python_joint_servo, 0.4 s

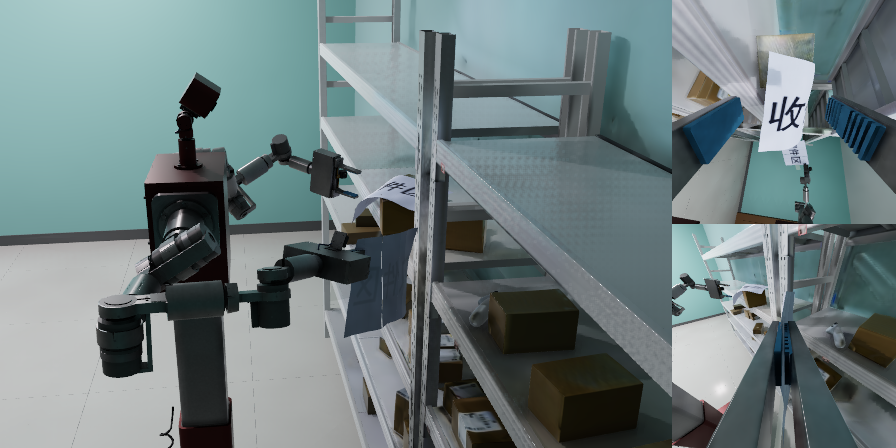R joints 122 7 57 102 -12 44 -79, 336 -369 193, 60 77 -23, 79 -62 -1, 2. L joints -96 -41 58 -82 -116 77 -25, 462 523 70, 72 -69 -12, 9 -8 99, 74. Torso joints 375. Base. Head 0 34. Camera 126 -1743 768, 11 93 -34, 99 -12 0
right.servo_j([2.123, 0.115, 0.994, 1.785, -0.201, 0.771, -1.374])
right.gripper.move(0.002)
left.servo_j([-1.668, -0.719, 1.020, -1.439, -2.028, 1.337, -0.442])
left.gripper.move(0.074)
torso.move(0.375)
base.move(0.000, 0.000, 0.000)
head.move(0.000, 0.600)

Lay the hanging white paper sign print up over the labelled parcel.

right.servo_j([2.225, 0.154, 0.919, 1.660, -0.060, 0.830, -1.449])
right.gripper.move(0.000)
head.move(0.000, 0.598)
